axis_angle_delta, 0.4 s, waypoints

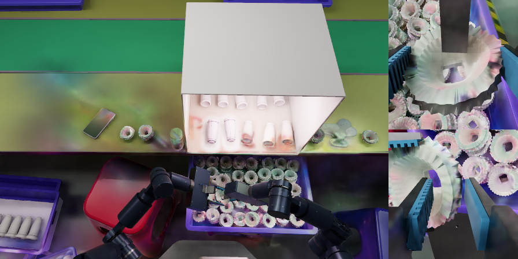R 364 -78 -22, 8 48 -87, -16 -86 -49, 24. L 370 -47 -22, -10 -80 -59, -99 12 -1, 59. Camera 74 48 1158, 46 2 -89, 2 -100 -1

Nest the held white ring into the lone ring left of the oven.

right position: 0.0 -0.2 0.4; gripper: 2.9
left gripper: 1.9
